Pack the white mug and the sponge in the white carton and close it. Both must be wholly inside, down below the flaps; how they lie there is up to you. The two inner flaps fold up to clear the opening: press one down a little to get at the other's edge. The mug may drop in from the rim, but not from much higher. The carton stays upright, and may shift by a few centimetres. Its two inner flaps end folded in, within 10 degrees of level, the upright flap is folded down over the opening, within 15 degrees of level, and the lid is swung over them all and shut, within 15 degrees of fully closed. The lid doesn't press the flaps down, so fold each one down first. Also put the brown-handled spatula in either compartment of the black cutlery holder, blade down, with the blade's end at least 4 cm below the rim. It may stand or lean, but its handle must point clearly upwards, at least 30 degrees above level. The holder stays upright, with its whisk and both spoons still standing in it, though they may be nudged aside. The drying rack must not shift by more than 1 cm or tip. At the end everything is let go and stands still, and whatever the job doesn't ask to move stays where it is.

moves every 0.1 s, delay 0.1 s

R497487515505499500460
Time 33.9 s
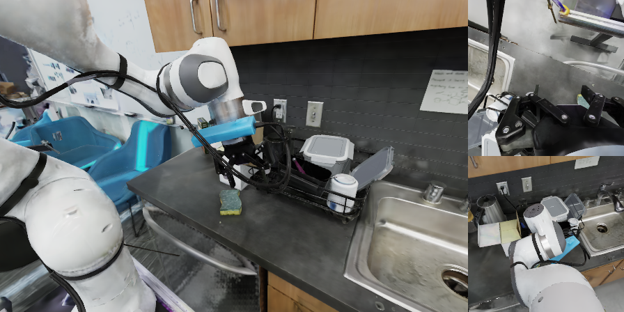C527 R506583362521595478407526527089e410479298

R494474531509499501460
R491461546514498501460
R488452554517498501460
R486449555516498502460
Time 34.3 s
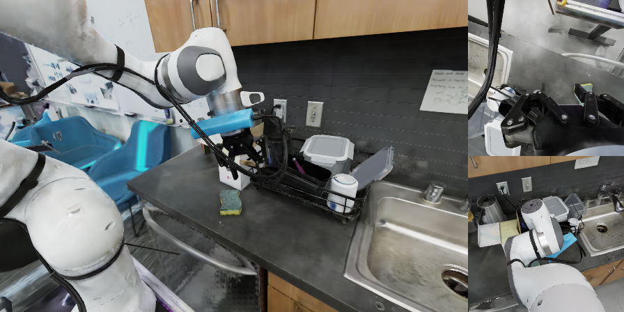C527 R504576373521597489407523529057e410480296

R485449554515498502460
R484449553513499502460
R483449552512500502462
R483450552510502501472
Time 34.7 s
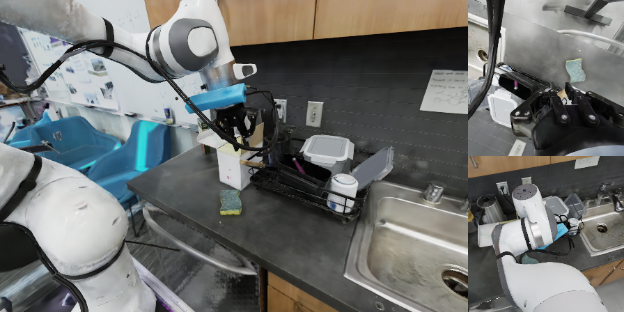C527 R501562390521598505406518530019e411480294

R482451552509503501482
R482463551507505502491
R483475551506506503500
R486486547505506504500
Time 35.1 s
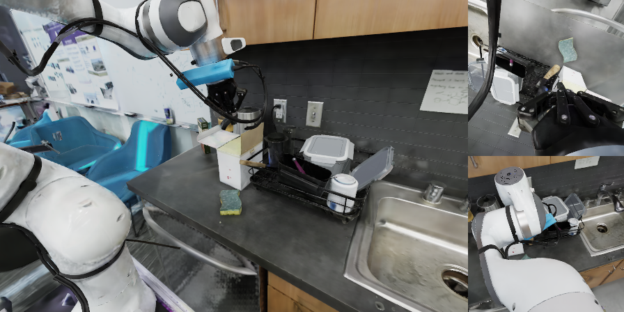C527 R495549404522596515407516534000e412480296

R488502546505507504500
R490513546506508504500
R490520545506508504500
R491523541505508504500
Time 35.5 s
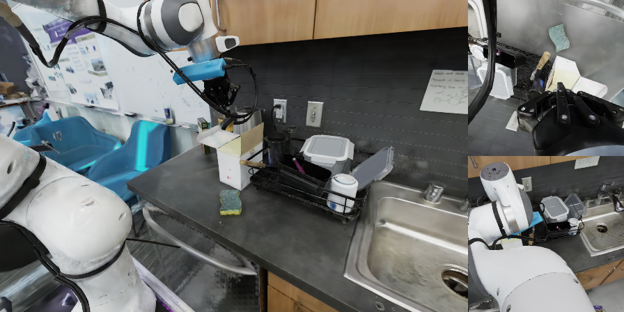C527 R492551416521596519409512540000e416478301

R492522536505507504500
R494519530504506503500
R495516524504506503500
R495512520503505503500
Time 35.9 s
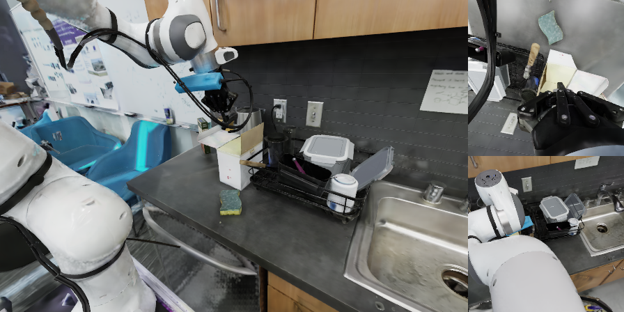C527 R490557425519596521411508545000e419476307

R495510517503504503500
R496507514503503502500
R496506513502503502500
R496506512502503502500
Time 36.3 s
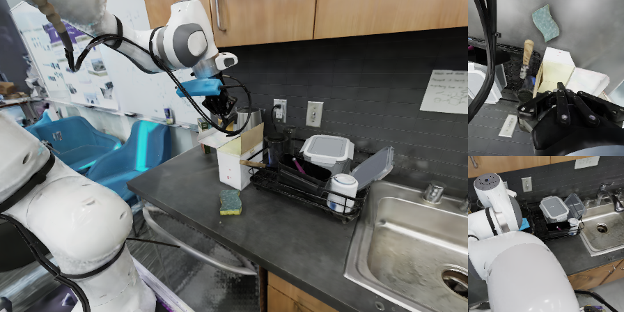C527 R489560428519596522412506547000e420475310

R495506512502503502500
R495506512502503502500
R496505510502503502500
R497503508502502501500
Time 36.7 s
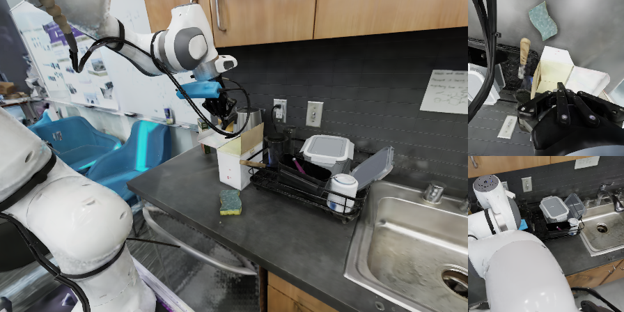C527 R488562430518596523413505548000e421475312

R498501506
R498500505
R497500504
R497501504
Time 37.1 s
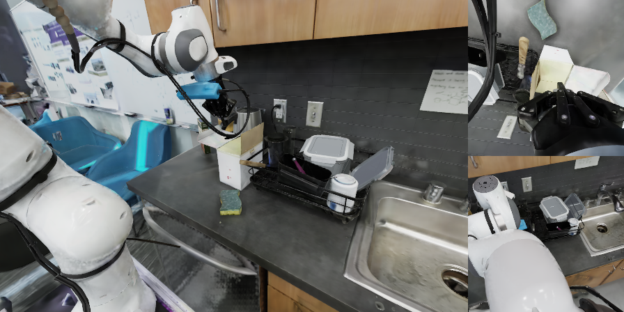C527 R488562431518595523413505549000e421475312

R498501503
R498501502
hold
hold
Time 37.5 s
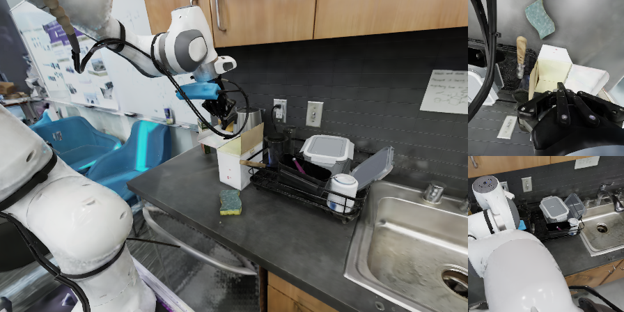C527 R488562432518595524413504549000e421475312

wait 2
R503514504504502498500
R506529507509504495500
R507538507511504493500
R509546507512505492500
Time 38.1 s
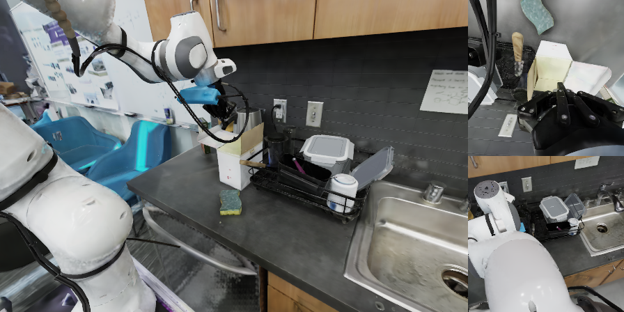C527 R488567435521593531415502552000e422475314

R512546507512505490500
R514545508512505489500
R515543511509504491500
R515541513507503494500
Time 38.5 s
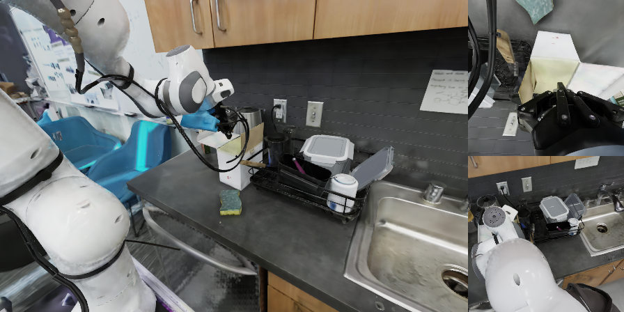C527 R491580438532585542418502557000e424475321

R515536515504502497500
R516533516502502498500
R516530517
R517527518
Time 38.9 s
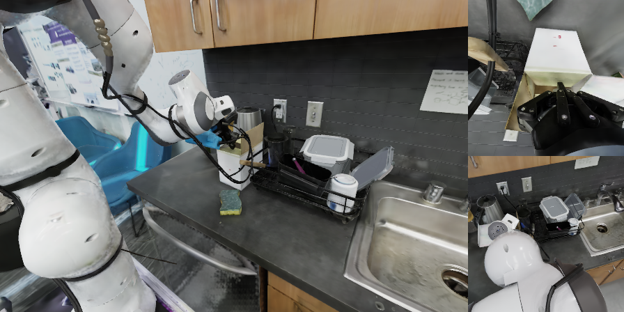C527 R493591441535583543419503559000e430476332

R520517519
R523507521502501501500
R520490518
R516478513501500498500
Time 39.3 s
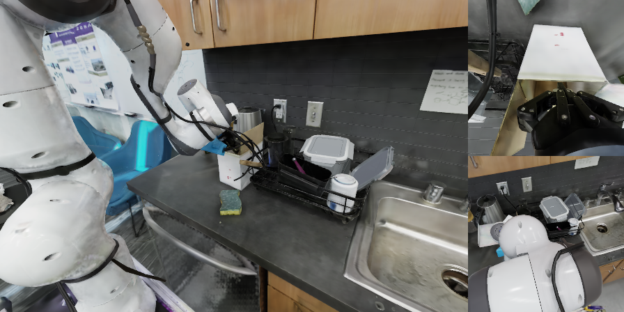C527 R497596446534583545420500560000e438477337

R516462514499498496500
R513465508497497494500
R515455511496497493500
R519458516493497491500
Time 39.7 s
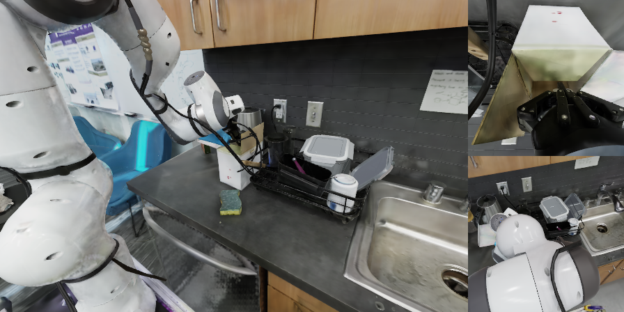C527 R500588452533582547420498560000e438477338

R525461522491498490500
R530468527490498490500
R535480531487500489500
R538491536486503489500
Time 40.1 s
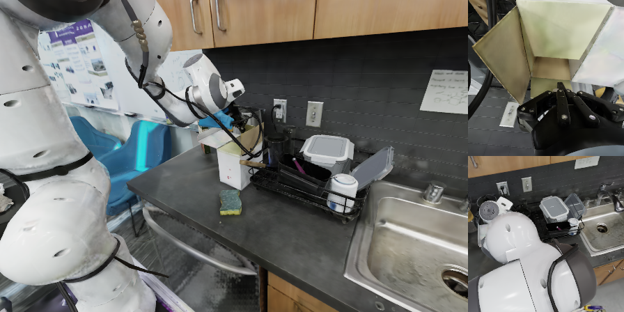C527 R506577458540582541420510559000e438478339

R531502528482506490500
R523509519480509492500
R511513505477511493500
R503514495476513493500
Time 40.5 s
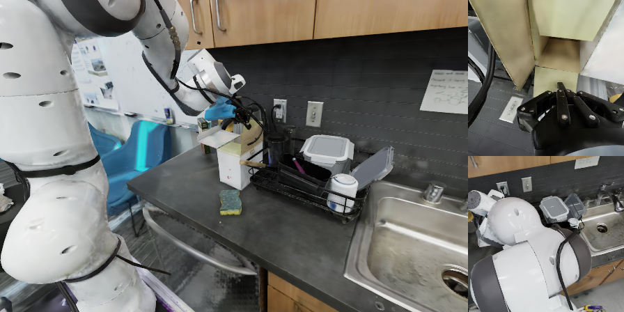C527 R511580463549585522425527560000e446481345

R498513489475513493500
R497513487475514493500
R498512487476514498500
R500512489477514502500
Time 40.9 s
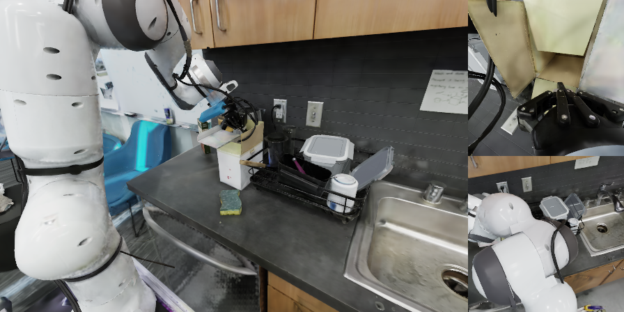C527 R506585459553585494435545561000e451485352

R503512490479514508500
R503513491481515513500
R502512491482515517500
R502511491482514519500
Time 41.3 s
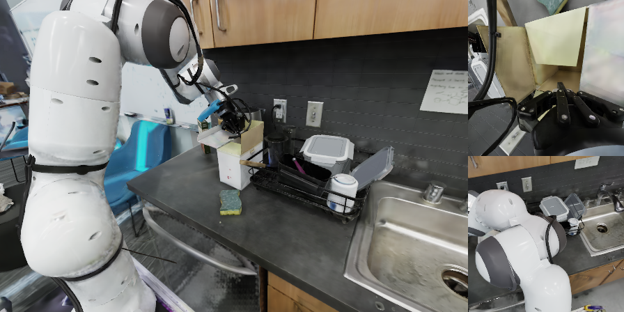C527 R504589455543586472440550562000e456492361

R500511489484512522500
R499511487486511524500
R498512483490509525500
R498511480493508526500
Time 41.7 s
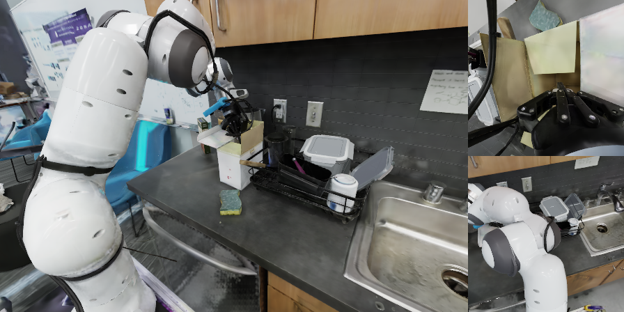C527 R502593451519588457438545564000e463500367

R496506476494505520500
R493503473494503513500
R492493478491500501500
R491484482487498492500
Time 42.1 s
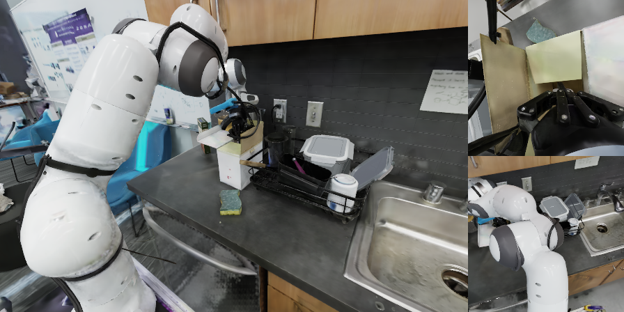C527 R501595446503588453435538566000e466503368

R490476483486496484500
R494468483486495477500
R497463480491492473500
R500460475495490472500
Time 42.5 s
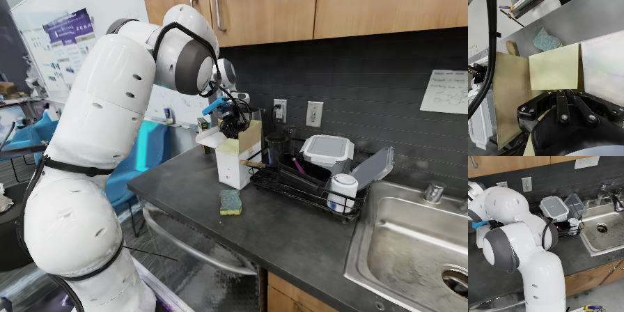C527 R495591445518582445439553559000e461500369

R501460469502488474500
R502462466509486478500
R501465465515485483500
R501467462518484486500
